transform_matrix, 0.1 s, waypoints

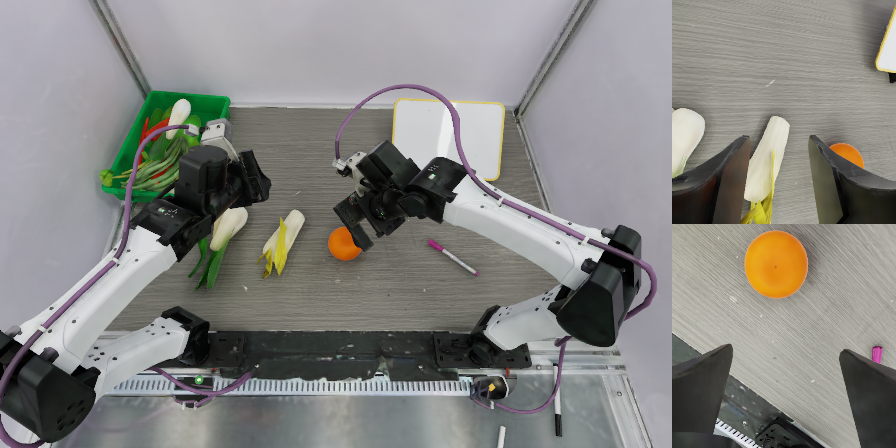R 215 -66 177, 36 32 -88, 67 -74 0, 88. L 295 177 222, 85 -22 -47, -6 -94 34, 44. Camera -155 20 836, 50 -1 -87, 0 -100 1
right matrix: 0.650 0.670 0.357 0.215 0.587 -0.742 0.323 -0.066 0.482 0.000 -0.876 0.177; gripper: 0.088
left matrix: 0.520 -0.055 0.852 0.295 0.261 -0.940 -0.220 0.177 0.813 0.337 -0.474 0.222; gripper: 0.044

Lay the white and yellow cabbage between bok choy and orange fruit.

right matrix: 0.653 0.668 0.358 0.215 0.582 -0.744 0.327 -0.066 0.485 -0.005 -0.875 0.177; gripper: 0.089
left matrix: 0.553 -0.076 0.830 0.291 0.215 -0.949 -0.230 0.179 0.805 0.305 -0.508 0.217; gripper: 0.045
